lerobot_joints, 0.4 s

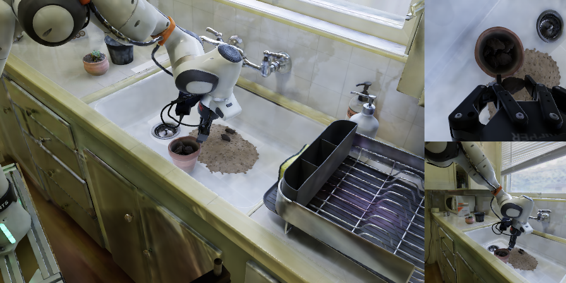R joints -12 32 7 -107 19 132 18, 609 0 143, -8 32 -95, 62 76 20, 42. Camera 91 -843 918, 43 64 -63, 83 -56 0
{"j1.pos": -12.3, "j2.pos": 31.6, "j3.pos": 7.2, "j4.pos": -107.0, "j5.pos": 19.1, "j6.pos": 131.6, "j7.pos": 18.1, "grip.pos": 50}

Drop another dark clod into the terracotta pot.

{"j1.pos": -13.0, "j2.pos": 24.5, "j3.pos": 8.2, "j4.pos": -119.0, "j5.pos": 21.1, "j6.pos": 136.4, "j7.pos": 15.6, "grip.pos": 3}
